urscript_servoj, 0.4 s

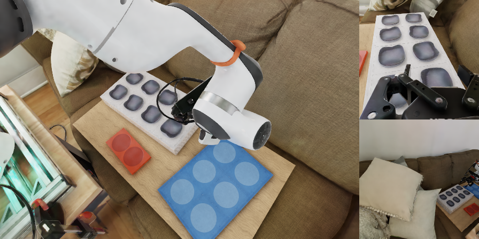R joints -29 76 -15 -70 61 92 23, 531 -210 323, 10 85 -52, 99 -11 1, 87. Camera 278 -518 880, 30 42 -86, 70 -71 -11
servoj([-0.5112, 1.3239, -0.2683, -1.2177, 1.0615, 1.6059, 0.4008])
rq_move(2)

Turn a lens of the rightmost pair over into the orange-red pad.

servoj([-0.5502, 1.4329, -0.2459, -1.0617, 1.0742, 1.5883, 0.4630])
rq_move(0)
